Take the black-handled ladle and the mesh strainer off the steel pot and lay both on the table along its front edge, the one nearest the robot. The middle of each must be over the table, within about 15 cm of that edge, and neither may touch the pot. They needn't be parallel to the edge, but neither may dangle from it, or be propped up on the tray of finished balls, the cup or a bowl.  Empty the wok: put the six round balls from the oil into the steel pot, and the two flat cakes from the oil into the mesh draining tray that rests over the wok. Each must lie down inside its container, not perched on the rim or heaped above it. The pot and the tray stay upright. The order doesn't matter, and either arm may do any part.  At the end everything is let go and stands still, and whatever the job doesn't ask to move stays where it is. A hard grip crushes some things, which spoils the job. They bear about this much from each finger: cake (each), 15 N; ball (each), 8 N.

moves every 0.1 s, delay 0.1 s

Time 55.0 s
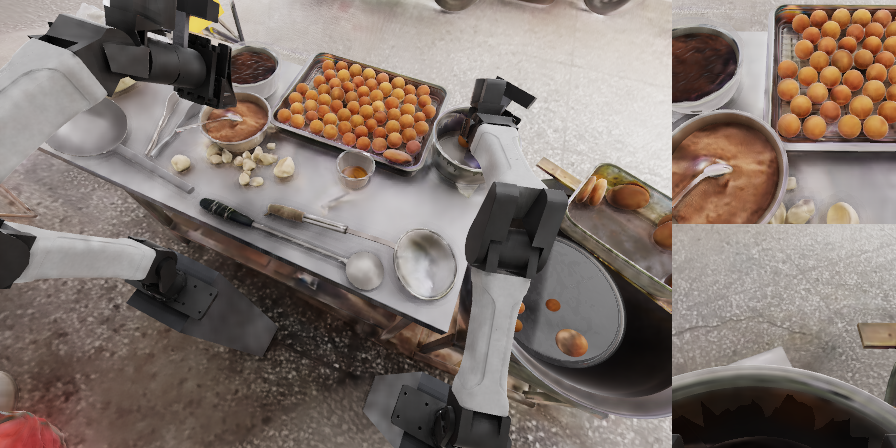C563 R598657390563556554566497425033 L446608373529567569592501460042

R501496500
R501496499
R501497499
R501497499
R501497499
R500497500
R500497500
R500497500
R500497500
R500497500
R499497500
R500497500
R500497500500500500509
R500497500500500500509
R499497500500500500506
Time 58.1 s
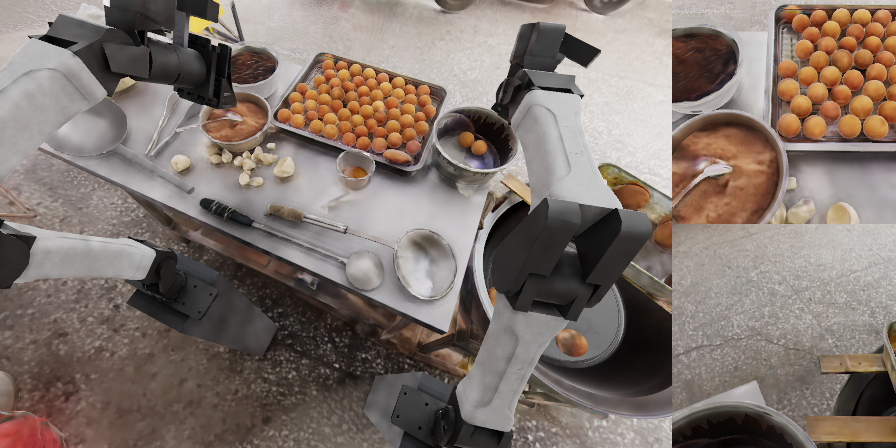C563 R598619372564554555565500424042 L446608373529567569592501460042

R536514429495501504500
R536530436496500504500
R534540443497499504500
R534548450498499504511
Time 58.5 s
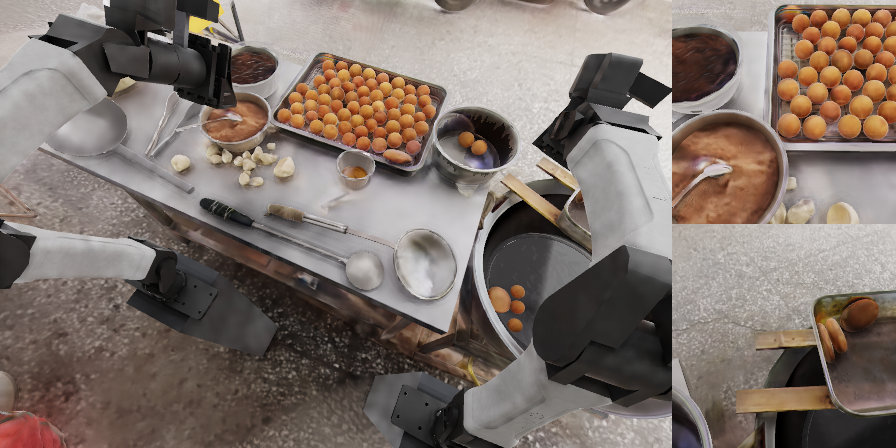C563 R610621346565560547560498420042 L446608373529567569592501460042

R534551454499499504511
R534553458500499504507
R533554460501499503500
R532557464501498502500
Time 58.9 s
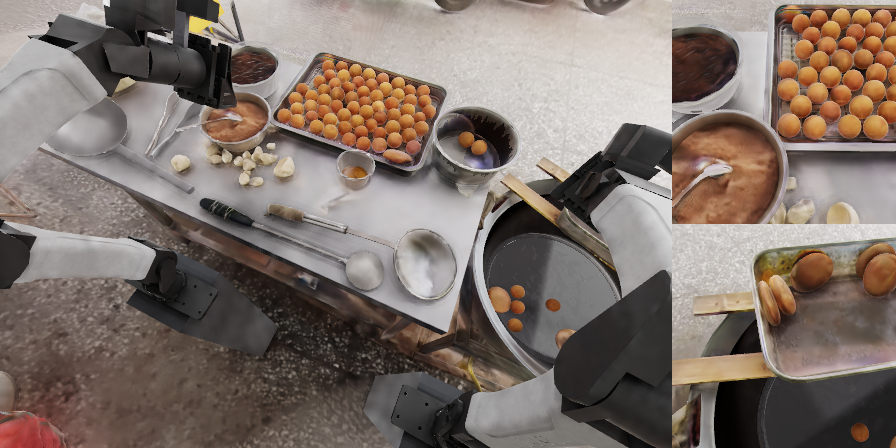C563 R622637326563567540556497417054 L446608373529567569592501460042

R532559466502498502500
R532562470502498501500
R532570471501498502500
R529581473500497503500
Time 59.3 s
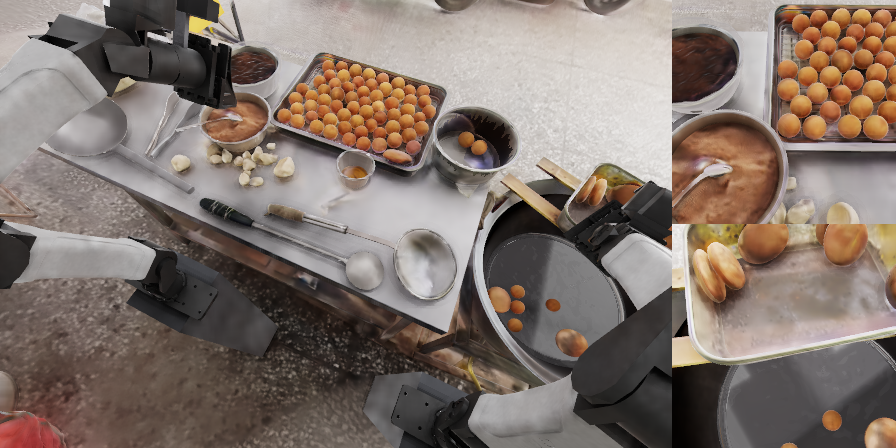C563 R633652311563568537552498414054 L446608373529567569592501460042

R525587472499497503500
R522587475500497502500
R522584478501496500500
R520582483502496499500
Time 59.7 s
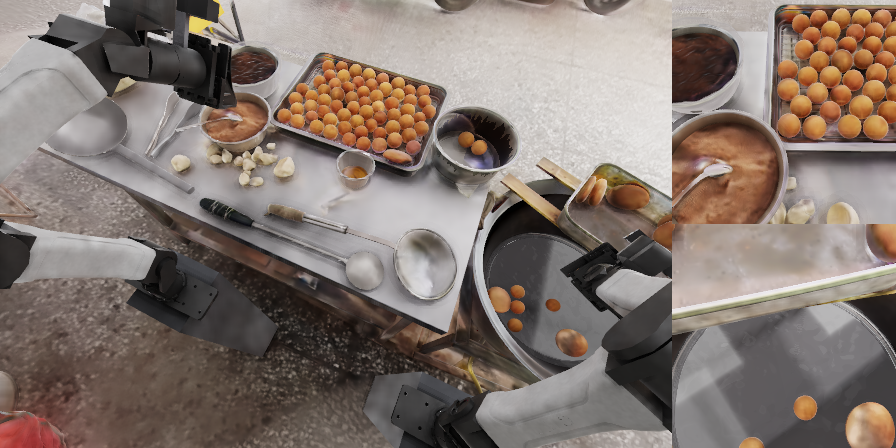C563 R642678300561572533550498413054 L446608373529567569592501460042

R519581486502495498500
R515573491502495497500
R514564497503495496500
R513548503504496495500
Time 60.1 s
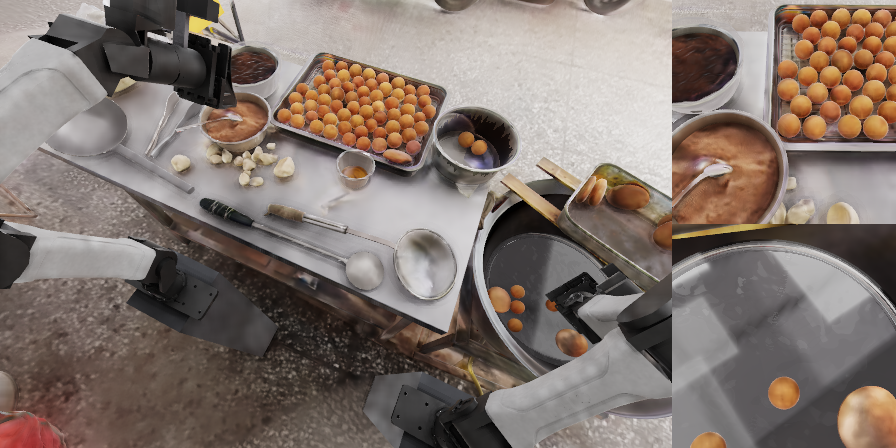C563 R646703293558575532550498413054 L446608373529567569592501460042

R512539505504497495500
R508532504503497496500
R503531501502497498500
R498525498
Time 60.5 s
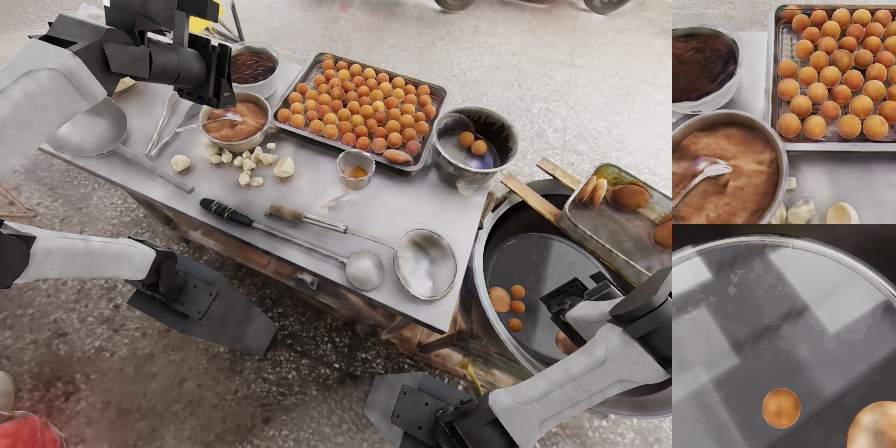C563 R650713295561571535551499414054 L446608373529567569592501460042

R495520496
R493516495
R494515496
R493516495
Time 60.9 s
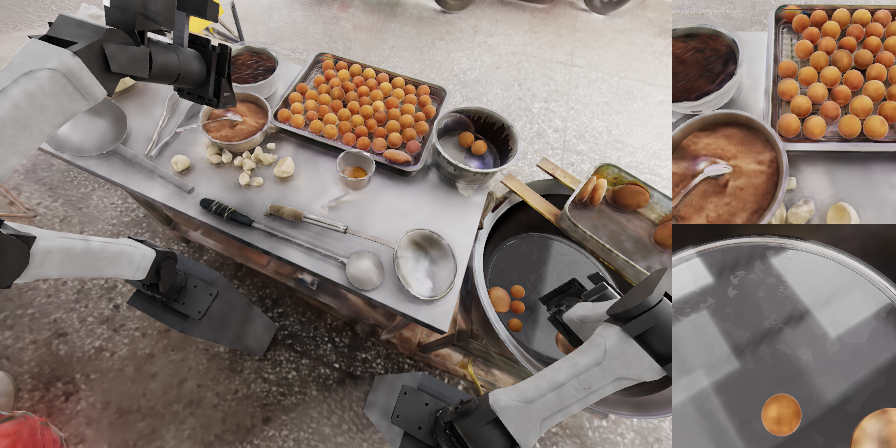C563 R651715296561570536552499414054 L446608373529567569592501460042

R492516494
R492515494
R493511495
R496505498
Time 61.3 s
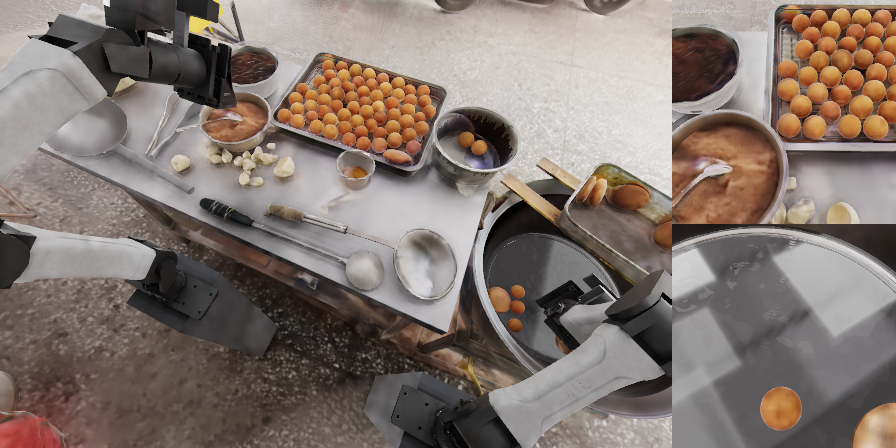C563 R650718295560571537553499415054 L446608373529567569592501460042

R498501500
hold
R498501499
R497501498
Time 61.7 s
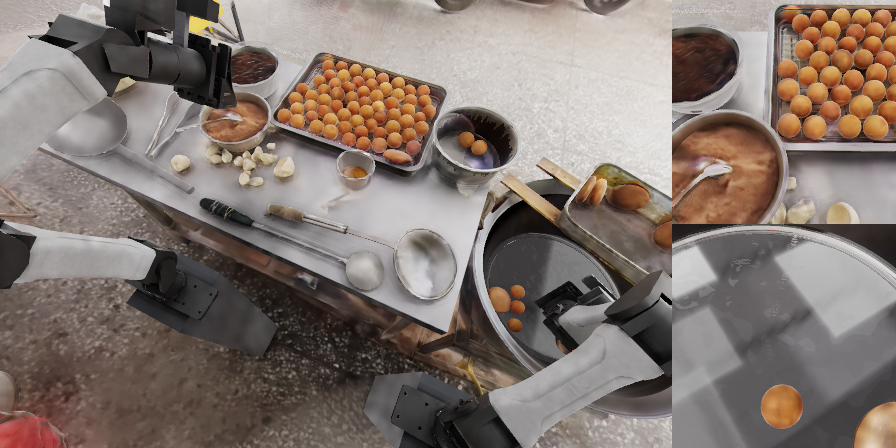C563 R650719295560570537553499415054 L446608373529567569592501460042

R497501499
R498501499
hold
hold
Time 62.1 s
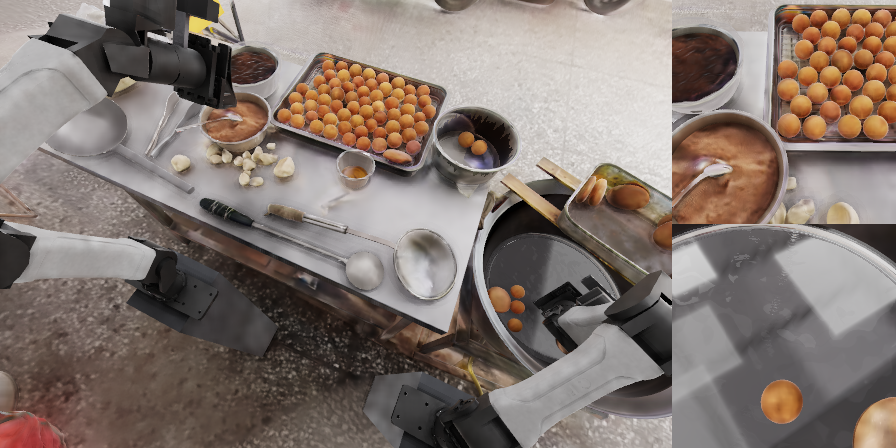C563 R650719294560571537553499415054 L446608373529567569592501460042

R503504503
R507508506
R515517511
R520524515
R520526515
R517526512
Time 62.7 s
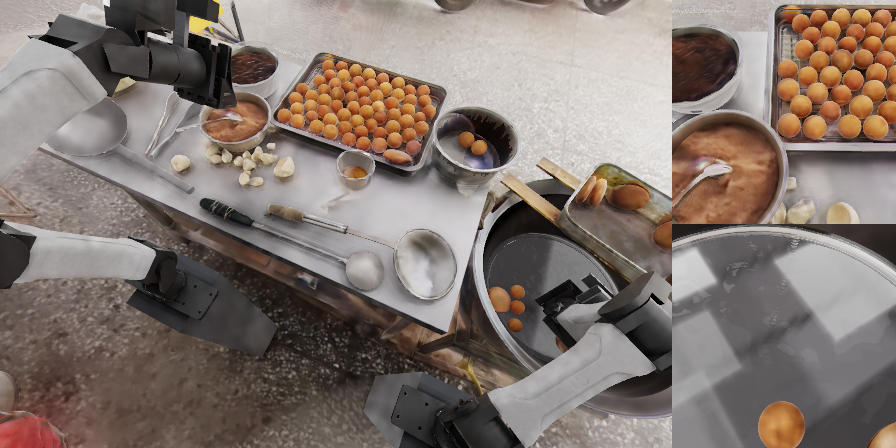C563 R655724298561569538553499415054 L446608373529567569592501460042

R513522509
R510519507
R506516506
R505514505
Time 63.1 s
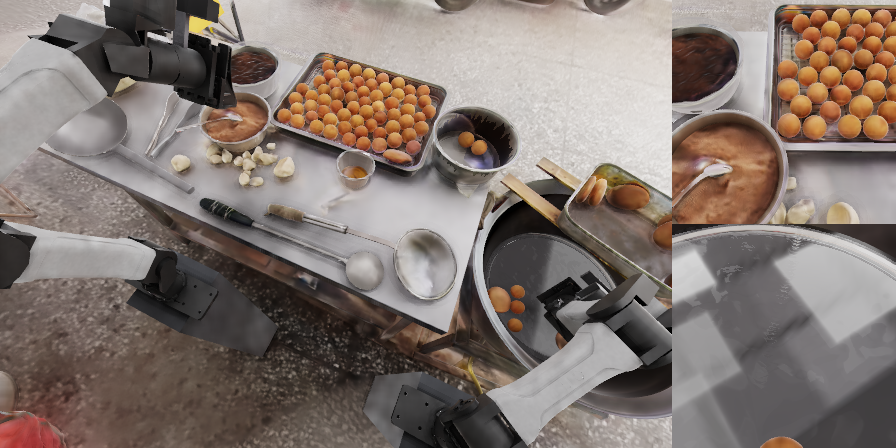C563 R660730301561569538553499415054 L446608373529567569592501460042

R503512503
R502510502
R500507501
R500505501
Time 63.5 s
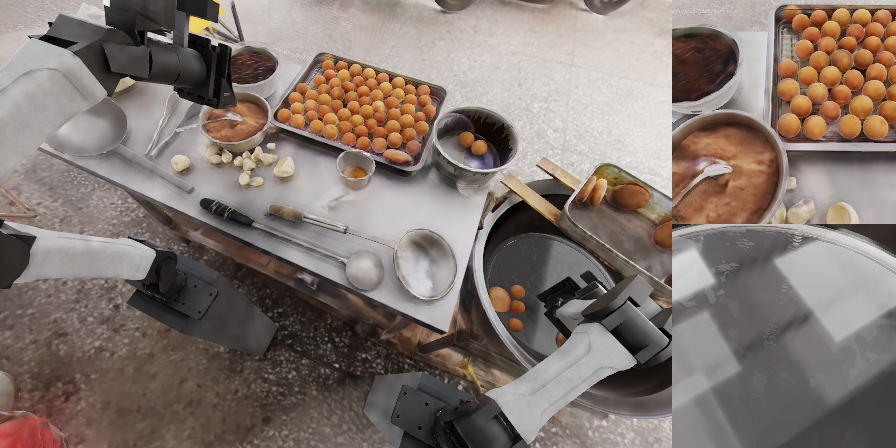C563 R662733302561570538553499415054 L446608373529567569592501460042

R499504501
R499504501
R499504501
R499503501
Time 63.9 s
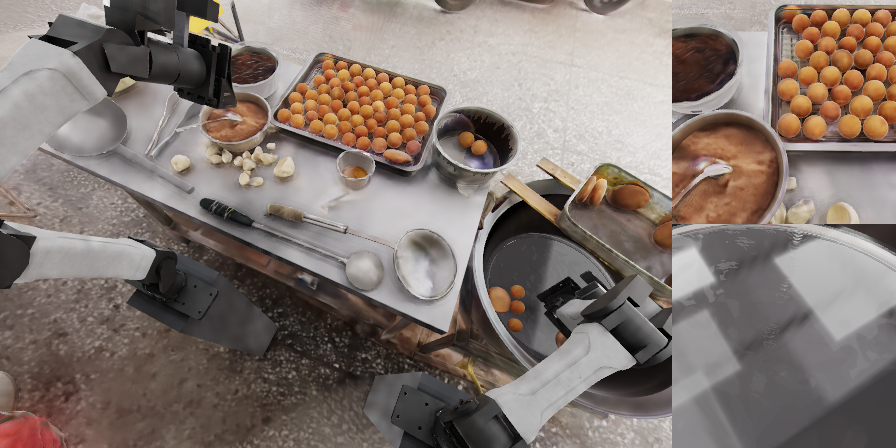C563 R662733302561570538553499415054 L446608373529567569592501460042

R500503500
R500502500
R500501500500501500477
R499501499500501500477
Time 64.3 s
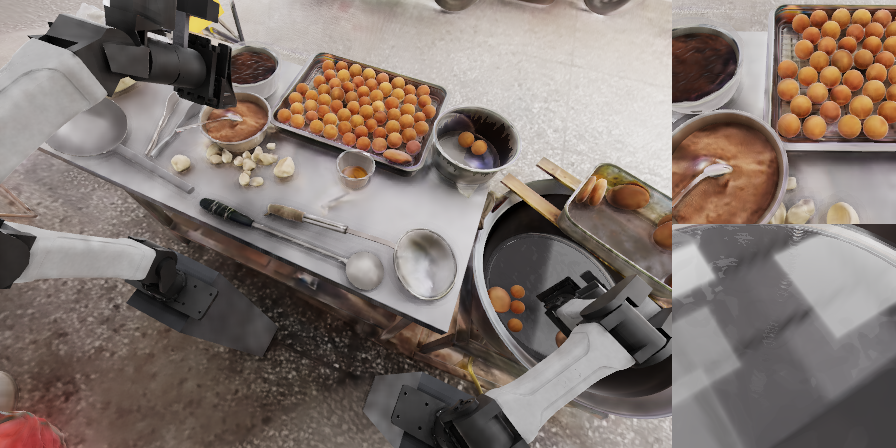C563 R662734302560571537553499415048 L446608373529567569592501460042

R499500500500500500490
hold
hold
hold
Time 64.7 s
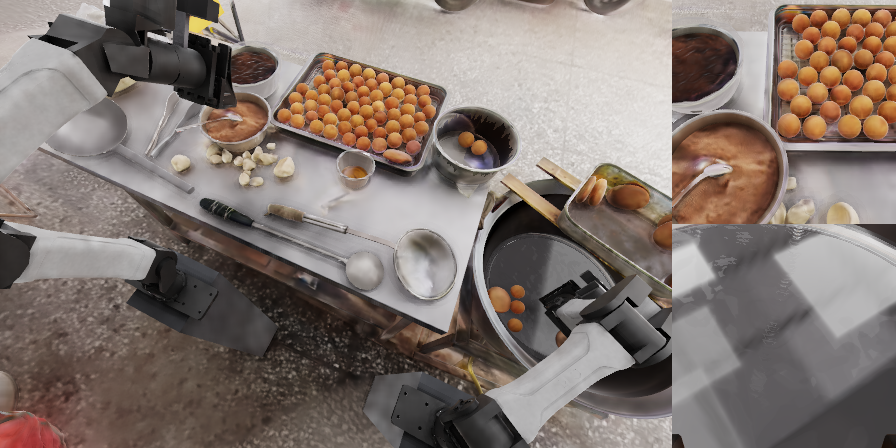C563 R662734302560571537553499415033 L446608373529567569592501460042

R498491500
R498481499501500499500
R491467496
R488453495
R488433498502500497500
R492416504504500494500
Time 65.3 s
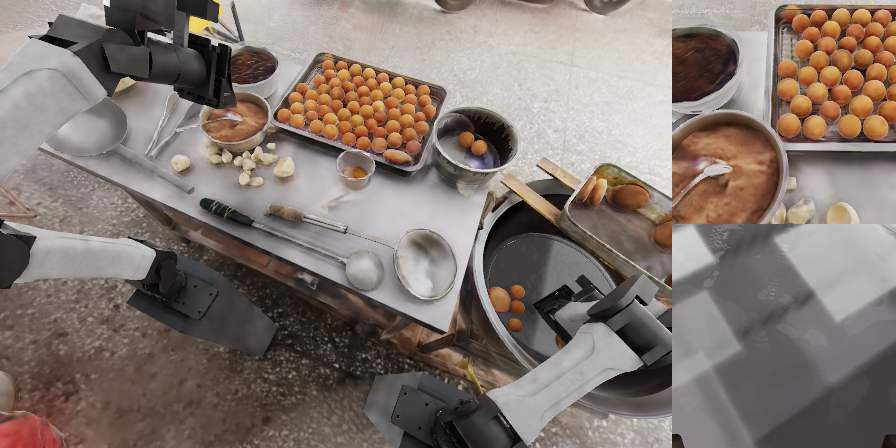C563 R654731297556575535553499415033 L446608373529567569592501460042

R489406508505499493500
R484404509505498494500
R477407510504493495500
R471412510503490497500
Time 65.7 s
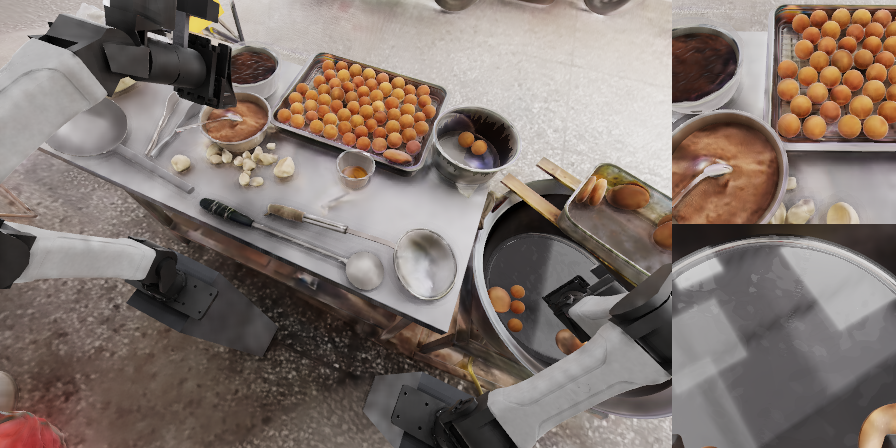C563 R647706298557573538555500417033 L446608373529567569592501460042

R466416514503484498500
R462418518503479498500
R457422523502473499500
R453426526502469500500
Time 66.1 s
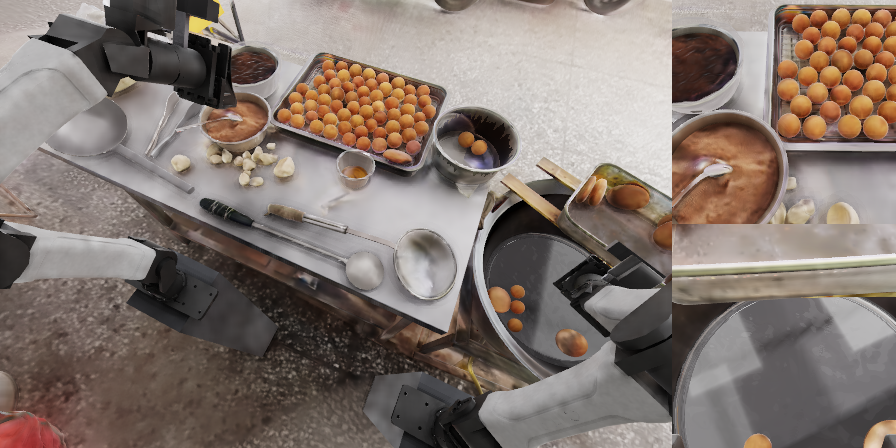C563 R638679303554569549566501425033 L446608373529567569592501460042

R449431530501465501500
R447434533501463501500
R447434540502462500500
R447433544503461499500
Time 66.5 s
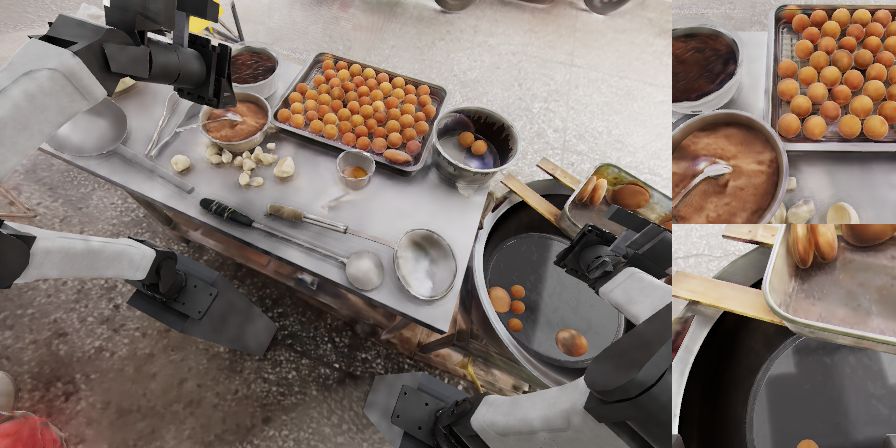C563 R625658313536567565587502450033 L446608373529567569592501460042

R447436548503461499500
R446440549503461500500
R446446552503462500500
R446455554503464500500
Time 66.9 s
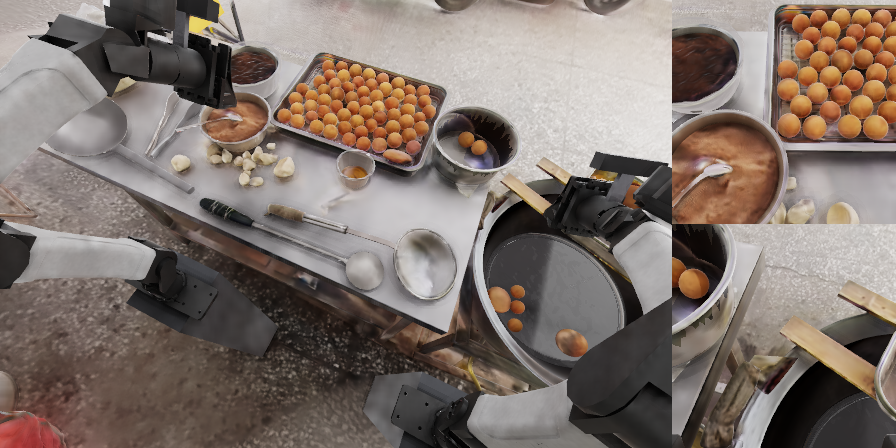C563 R611638331510563577599501486033 L446608373529567569592501460042

R447472556500467501500
R448482555499470502500
R453489554498475502500
R457492553499479501500
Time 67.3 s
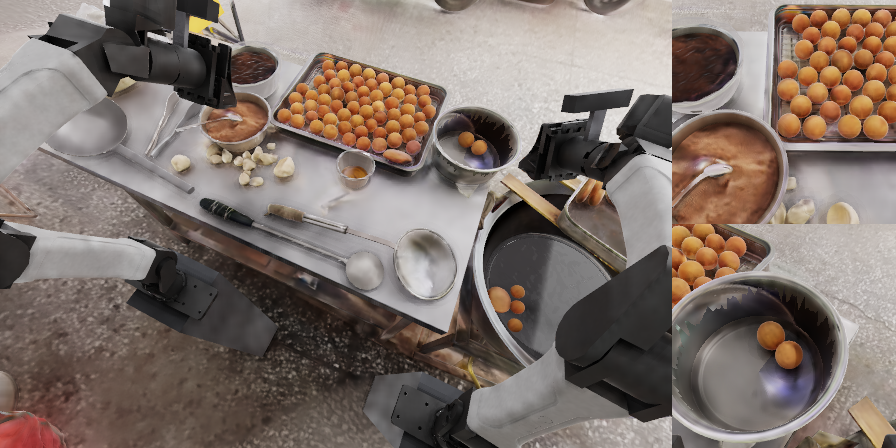C563 R596627353484560578598500519033 L446608373529567569592501460042

R461499554500484501500
R463507556500487501500
R466523556500491501500
R469536555499495501500
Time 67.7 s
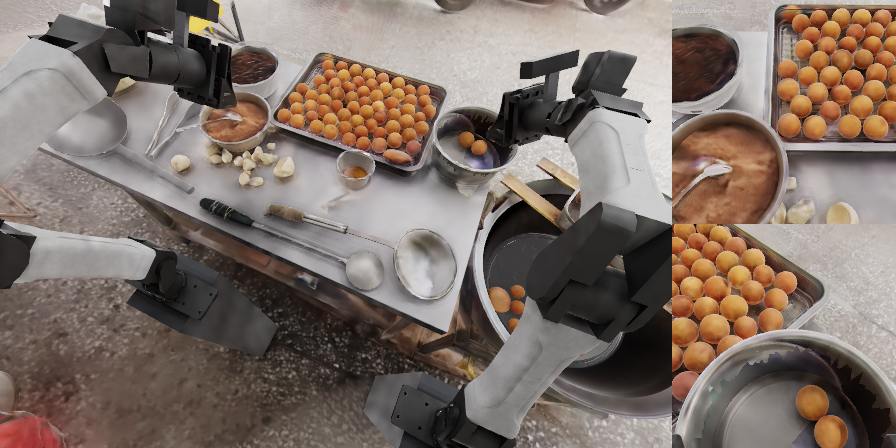C563 R584628374471560575593500536033 L446608373529567569592501460042

R477546543
R486549534
R496541523
R503530521503503498500
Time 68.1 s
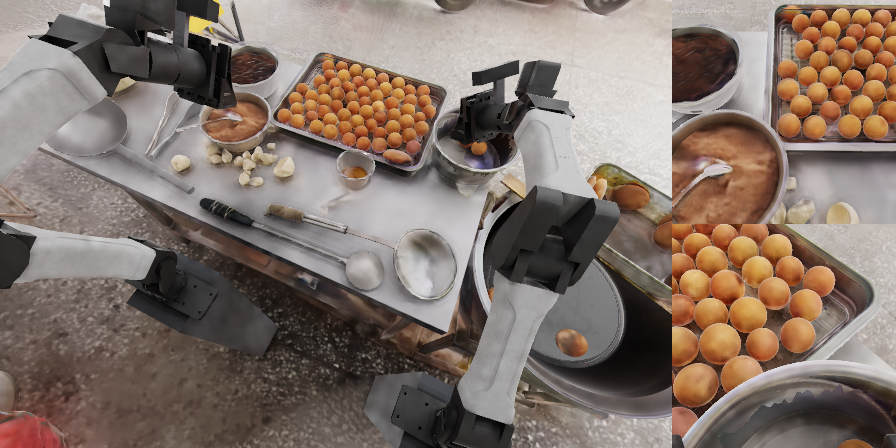C563 R573647386465563569591505542033 L446608373529567569592501460042

R508515519506503497500
R507507518508502497500
R507503515508502497500
R506506511506502498500
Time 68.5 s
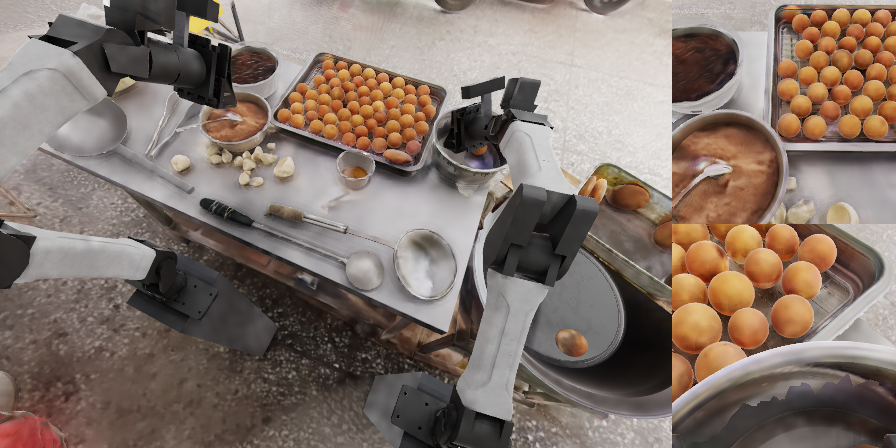C563 R573655390466563570591504540033 L446608373529567569592501460042

R505507507503502499500
R504504505502502499500
R504502505
R504500504
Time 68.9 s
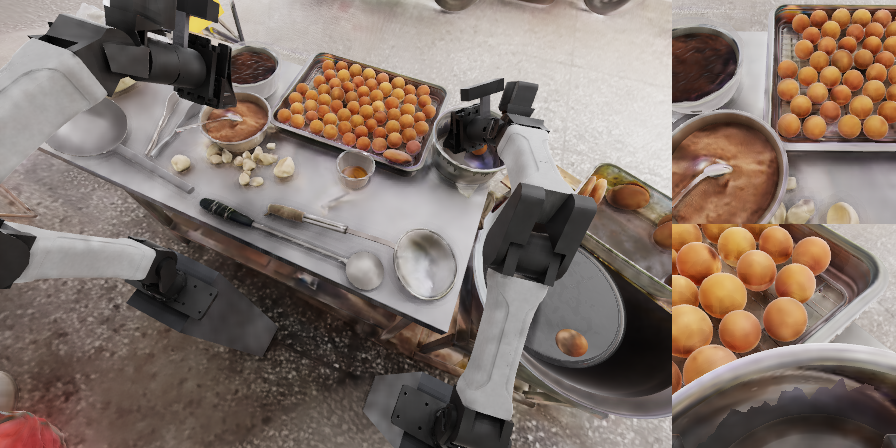C563 R574657391467562572592503540033 L446608373529567569592501460042

R504500504
R504500504
R503500503
R502501502
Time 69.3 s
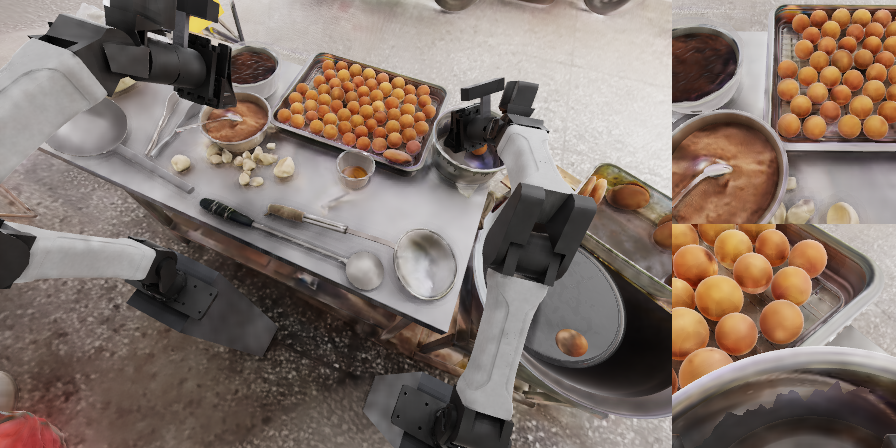C563 R574657391468561573592502539033 L446608373529567569592501460042

hold
hold
R500502499
R500502499
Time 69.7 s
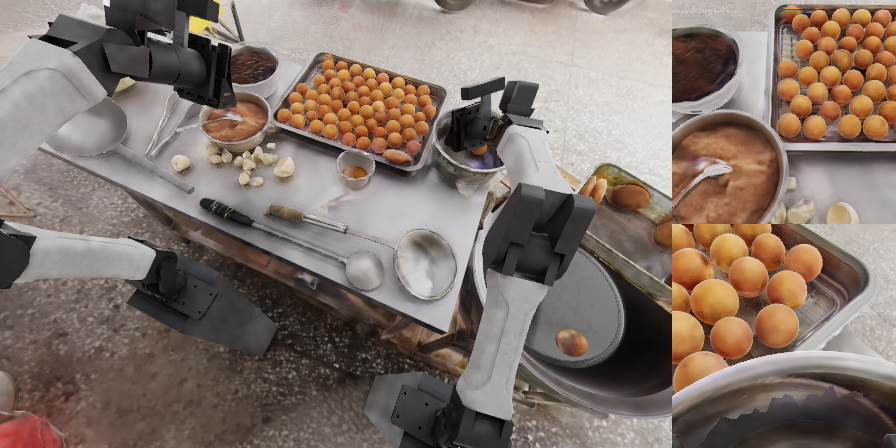C563 R575657392469560573592501539033 L446608373529567569592501460042

R500502498
R499501499
R499501499
hold
hold
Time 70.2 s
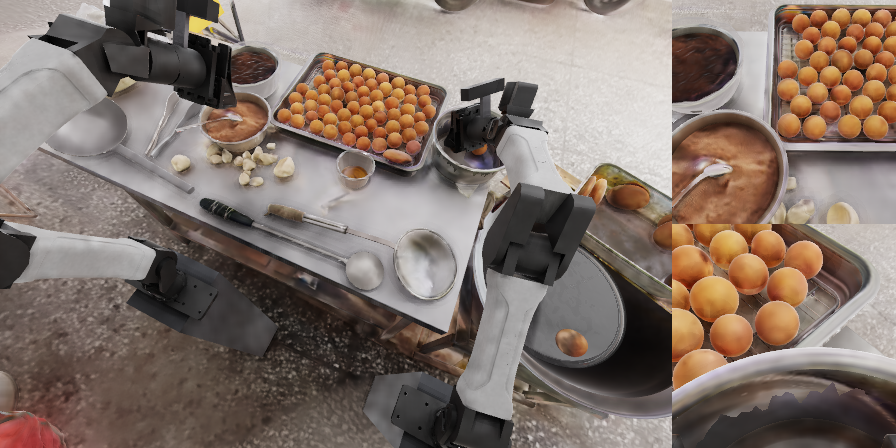C563 R575657392469561573592501539033 L446608373529567569592501460042

R500500499500499500508
R500500499500499500508
R499500499500499500505
hold
hold
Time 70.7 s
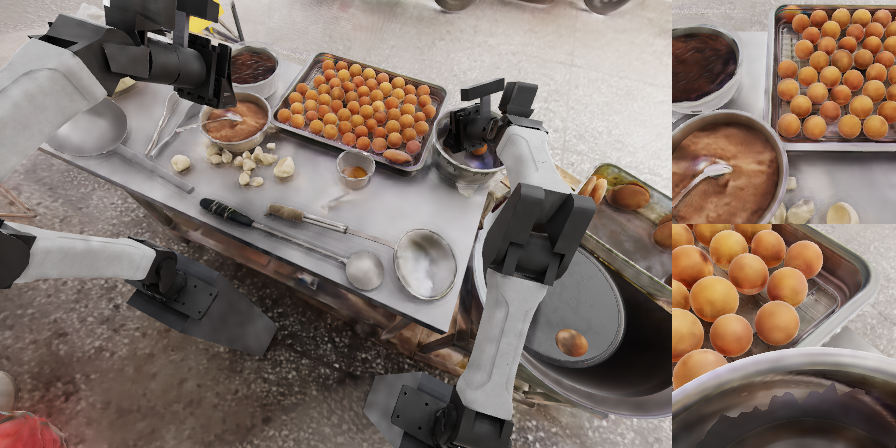C563 R575657392469561573592501539040 L446608373529567569592501460042

hold
R500488500
R500478499501500500500
R500464497
R501451497
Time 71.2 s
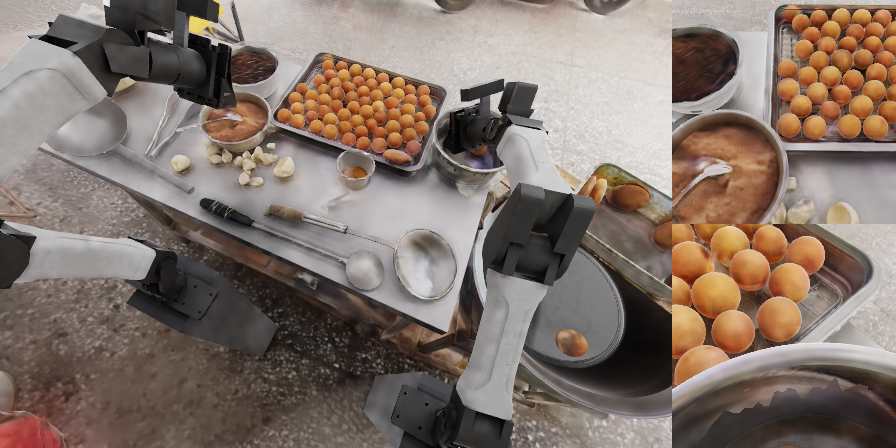C563 R574658391469562572592502539040 L446608373529567569592501460042

R504436492504499499500
R507425487505499499500
R513420470503501499500
R520414458503502500500
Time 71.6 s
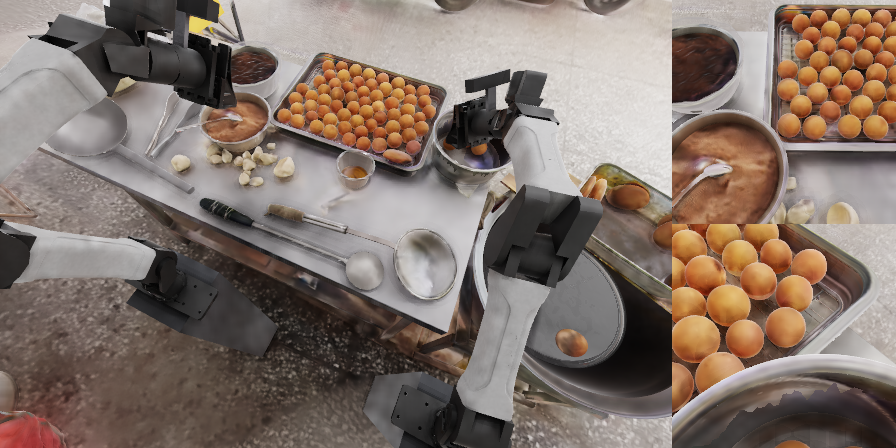C563 R575650388468563571592503539040 L446608373529567569592501460042

R527421442501508500500
R531434430498512501500
R531458425494517503500
R532475428492522503500
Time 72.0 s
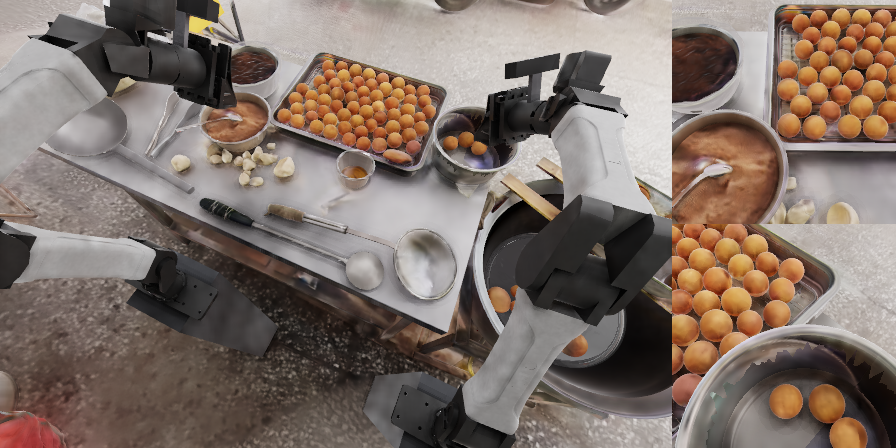C563 R583631371473564572595505531040 L446608373529567569592501460042

R533492428488528504500
R534500427486533504500
R536506427485538504500
R537509427484541504500
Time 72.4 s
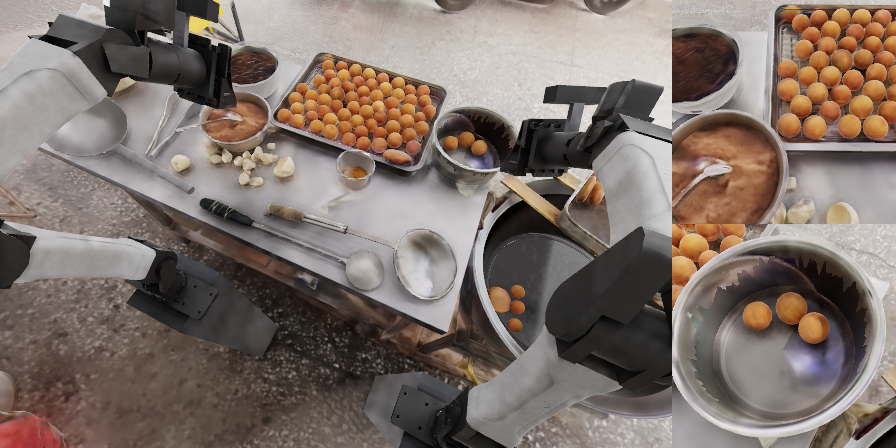C563 R592633348487574566599513504040 L446608373529567569592501460042

R537515429484543504508
R537520432483544504508
R535528433482544504506
R534533435482544503500
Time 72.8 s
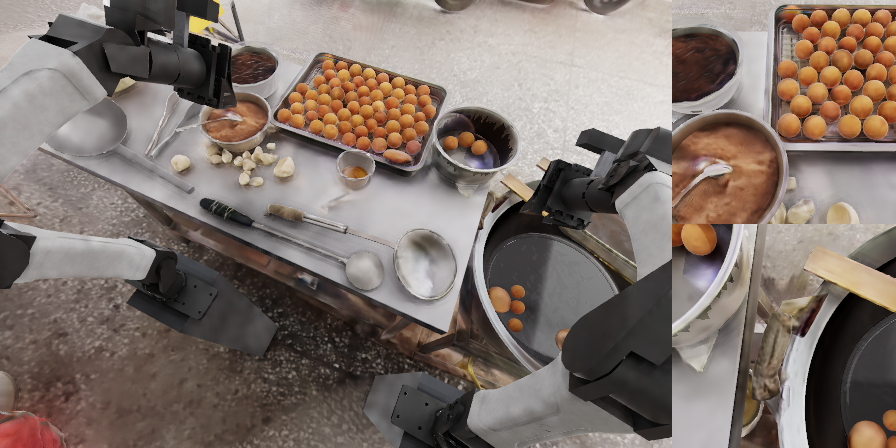C563 R602642325506586551591516462048 L446608373529567569592501460042

R532539437483542503500
R532543441484540502500
R532549449486536501500
R533558455487532500500
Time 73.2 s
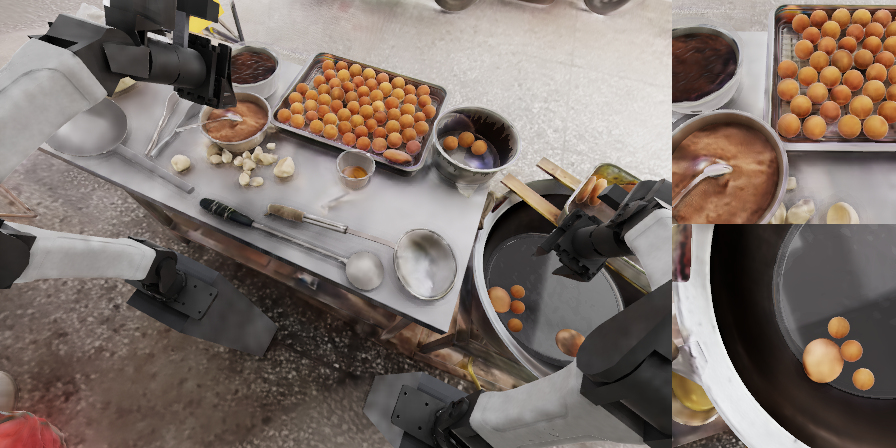C563 R610657305515595527568510427048 L446608373529567569592501460042

R530566461490526499500
R530569466493521498500
R529568475498513496500
R531567484501508494500
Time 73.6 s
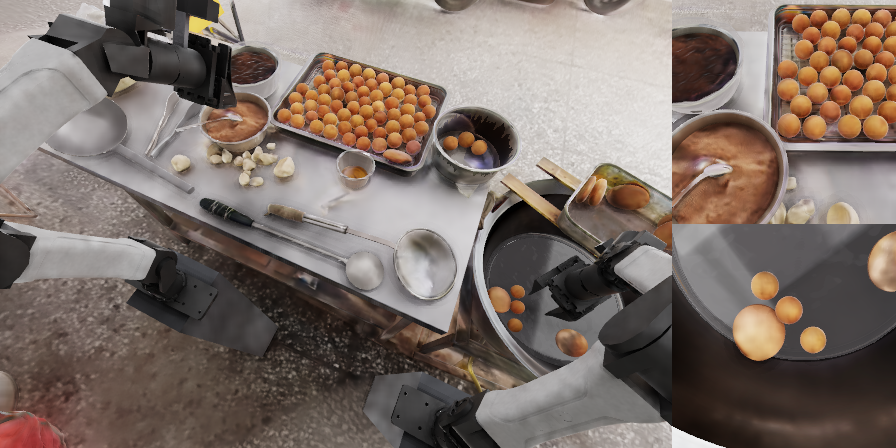C563 R615680289514599508547501412048 L446608373529567569592501460042

R530561494503504492500
R529555501504501491500
R527543506505500491500
R525534507505499491500
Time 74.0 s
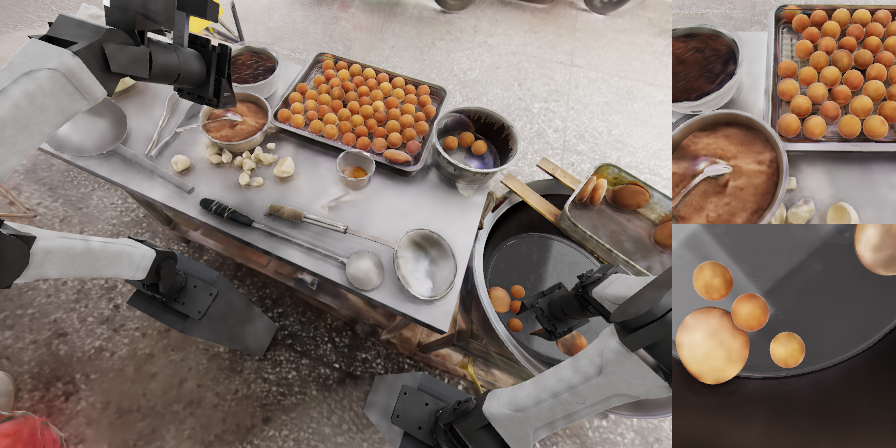C563 R618703283513599505542499409048 L446608373529567569592501460042

R523524508504500492500
R522518509504500493500
R520509509503500494500
R520501509503500494500
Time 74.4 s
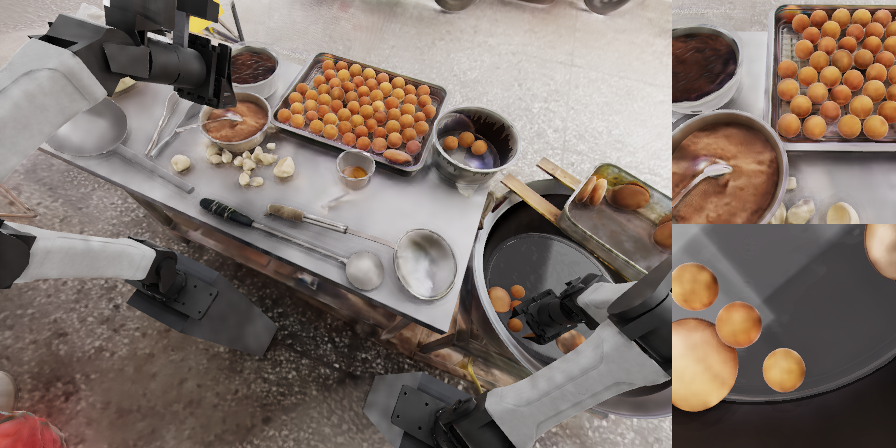C563 R619713283515599506543500409048 L446608373529567569592501460042

R520495509503500494500
R518494508503500494500
R517494507502500495500
R516494506502501495500
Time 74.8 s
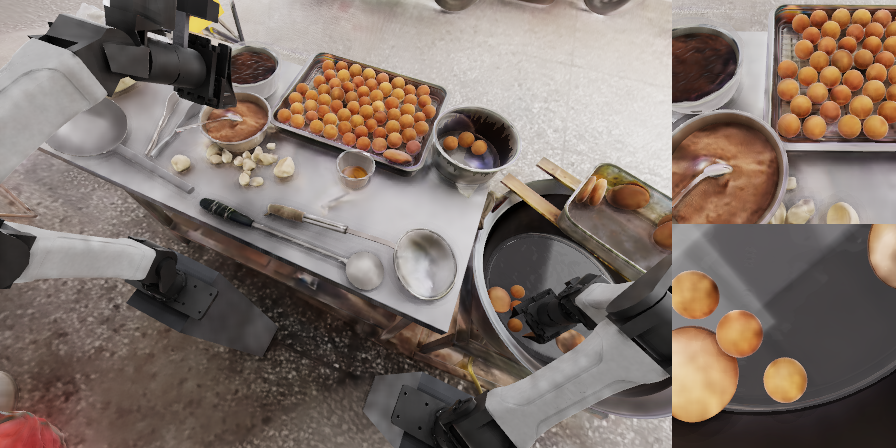C563 R621714284517598508543500410048 L446608373529567569592501460042

R514495505502501496500
R509496503501501497500
R504497501
R502497501
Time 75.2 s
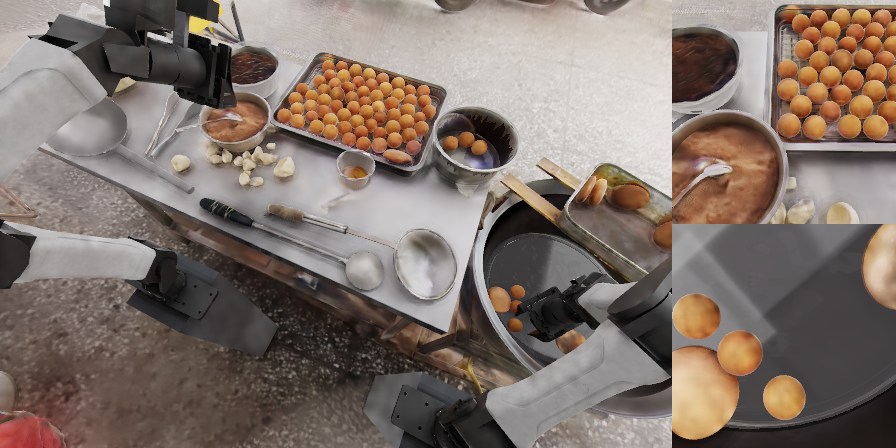C563 R624713285520598509542500409048 L446608373529567569592501460042

R501498501
R501498501
R501498501
R500498501
R500498501
R500498501
R500498501
R500498501
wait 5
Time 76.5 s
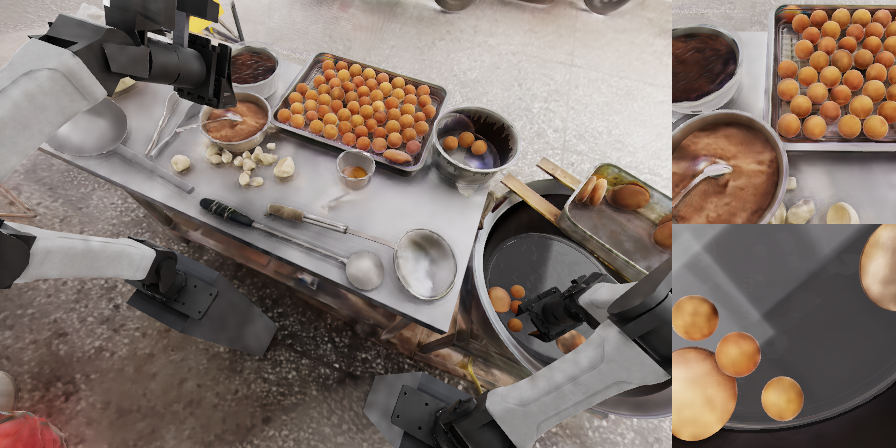C563 R624713285520598509542499409048 L446608373529567569592501460042

hold
hold
hold
hold
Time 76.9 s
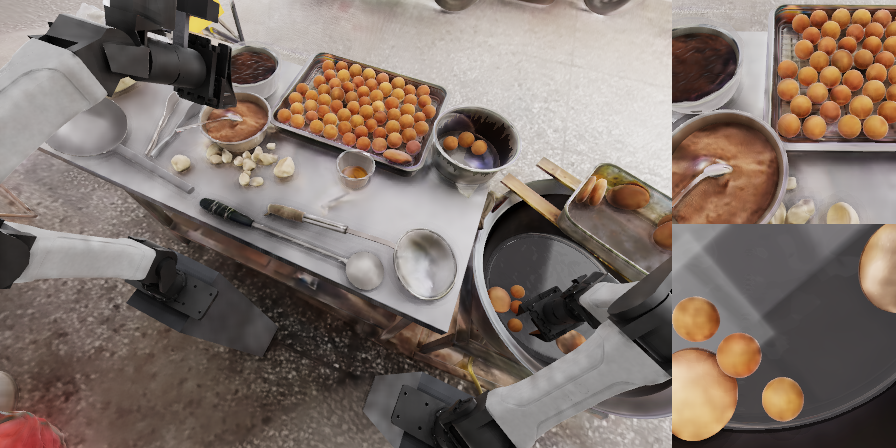C563 R624713285520598509542500409048 L446608373529567569592501460042

hold
R501507501500500500505
R503513502500499500505
R505525503
R505539502
R500550499498499503500
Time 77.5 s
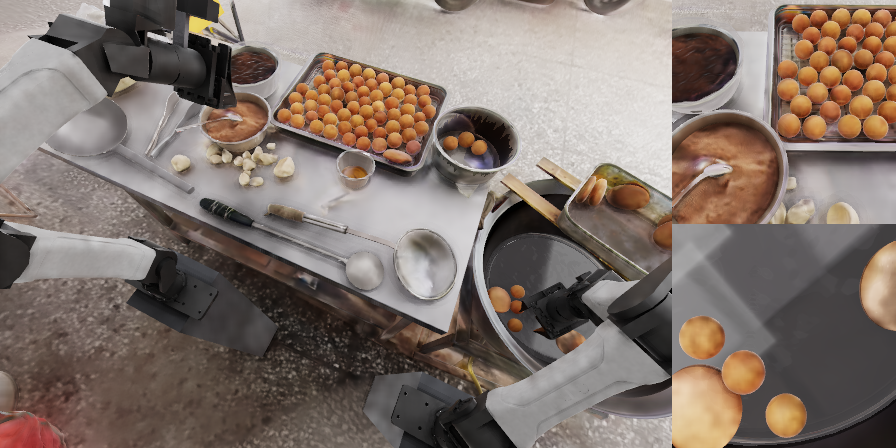C563 R628713288523597511542500409052 L446608373529567569592501460042

R495552495498499504500
R495544495498499503500
R498537497
R500530498
